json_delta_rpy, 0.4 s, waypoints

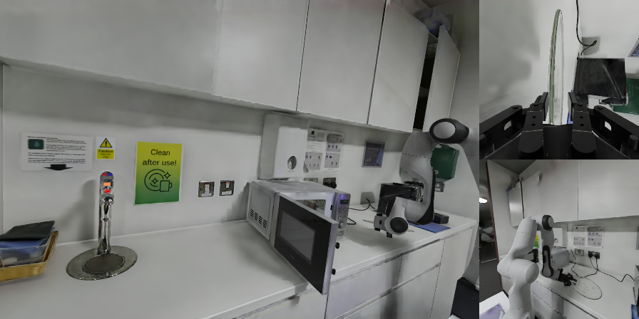R 432 -126 61, 48 -83 -30, 15 -26 95, 26. Camera -194 1327 489, 84 -53 -10, -52 -85 10

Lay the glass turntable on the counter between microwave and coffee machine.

{"arm": {"position": {"x": -8.6, "y": 13.2, "z": -18.7}, "rotation": {"roll": 9.2, "pitch": 5.4, "yaw": 0.4}, "grip": 0.34}}
